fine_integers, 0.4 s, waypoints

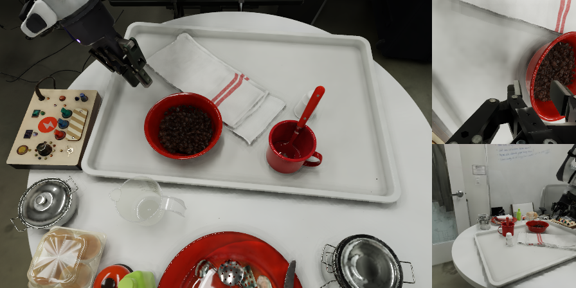R 576 -161 110, 21 43 -88, 42 77 48, 35. Camera 952 -8 557, -45 1 -89, 1 100 0
57610,-16070,10956,7293,28567,7425,3548

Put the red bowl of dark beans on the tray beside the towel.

59736,-16160,9741,7499,28003,7720,3634
